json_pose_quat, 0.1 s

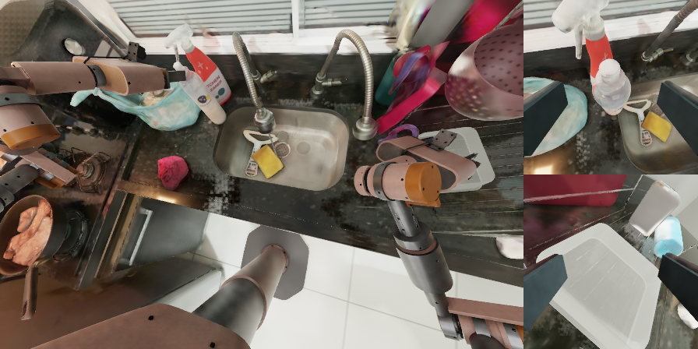R 542 -451 268, 50 -70 -50, -57 -71 42, 77. L 593 235 423, 70 -12 -71, -18 -98 0, 78. Camera 303 -149 752, 21 25 -95, 22 -96 -20
{"right": {"position": [0.542, -0.451, 0.268], "rotation": [0.333, 0.846, -0.190, 0.370], "gripper": 0.077}, "left": {"position": [0.593, 0.235, 0.423], "rotation": [0.034, 0.920, -0.081, 0.381], "gripper": 0.078}}

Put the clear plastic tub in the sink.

{"right": {"position": [0.542, -0.450, 0.268], "rotation": [0.334, 0.847, -0.188, 0.369], "gripper": 0.078}, "left": {"position": [0.594, 0.236, 0.425], "rotation": [0.034, 0.919, -0.080, 0.384]}}
